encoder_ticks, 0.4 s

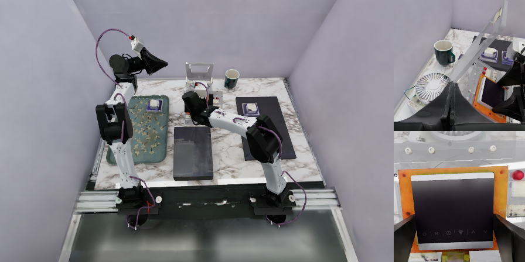R joints 46 123 94 -8 43 27, 458 28 128, 89 -5 -44, -6 -100 0, 88. L joints 5 130 109 61 76 -41, 542 184 325, 27 -95 13, -96 -27 3, 0. Camera -111 45 851, 49 -1 -87, -1 -100 0
2570,3442,3120,1958,2538,2352,88,2106,3523,3291,2737,2915,1585,0

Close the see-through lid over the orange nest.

2603,3379,3147,1799,2542,2406,88,2047,3544,3364,2565,2866,1707,0
